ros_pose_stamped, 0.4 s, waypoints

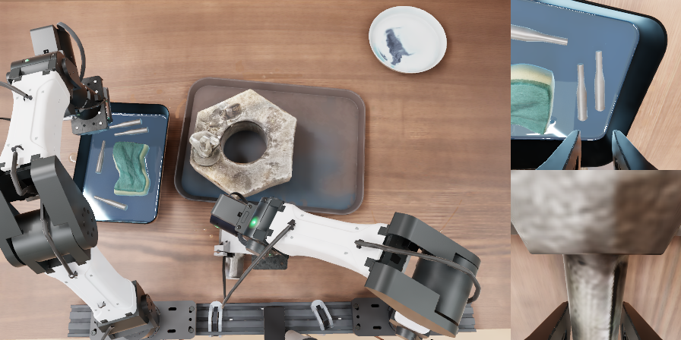R 137 3 24, -1 -6 -100, 100 -4 -1, 31. L 399 335 107, 18 -8 -98, 97 16 17, 21. Camera 28 40 913, 30 -1 -95, -2 -100 1
right_pose: {position: {x: 0.1366, y: 0.0030, z: 0.0239}, orientation: {x: 0.720, y: 0.694, z: -0.023, w: 0.017}}
right_gripper: {position: 0.0305}
left_pose: {position: {x: 0.3989, y: 0.3354, z: 0.1072}, orientation: {x: 0.647, y: 0.756, z: 0.028, w: 0.096}}
left_gripper: {position: 0.0208}

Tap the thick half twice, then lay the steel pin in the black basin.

right_pose: {position: {x: 0.1368, y: 0.0033, z: 0.0241}, orientation: {x: 0.720, y: 0.694, z: -0.022, w: 0.017}}
right_gripper: {position: 0.0600}
left_gripper: {position: 0.0218}
